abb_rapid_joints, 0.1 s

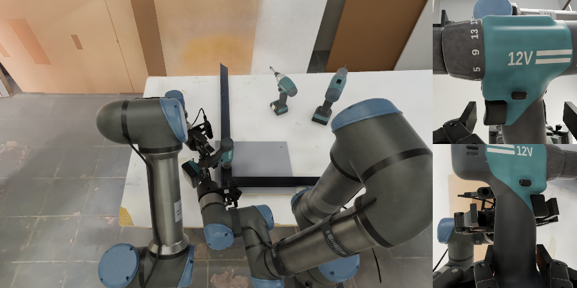R joints 9 -91 -147 -30 20 174, 330 72 180, 93 16 -34, -33 -10 -94, 46. L joints -89 -134 -87 -151 56 96, 358 29 172, -80 -57 18, 14 11 98, 88. Camera -142 26 997, 57 -1 -82, -3 -100 -2
T_ROB_R: MoveAbsJ [8.6,-91.3,-146.7,-30.0,19.6,174.3], vmax, fine, tool0;
T_ROB_R: g_MoveTo 45.9;
T_ROB_L: MoveAbsJ [-89.2,-134.0,-86.9,-151.4,56.2,96.4], vmax, fine, tool0;
T_ROB_L: g_MoveTo 87.6;

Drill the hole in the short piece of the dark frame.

T_ROB_R: MoveAbsJ [8.4,-92.0,-146.7,-29.0,19.4,173.9], vmax, fine, tool0;
T_ROB_R: g_MoveTo 7.0;
T_ROB_L: MoveAbsJ [-89.0,-134.3,-86.8,-151.1,56.3,96.3], vmax, fine, tool0;
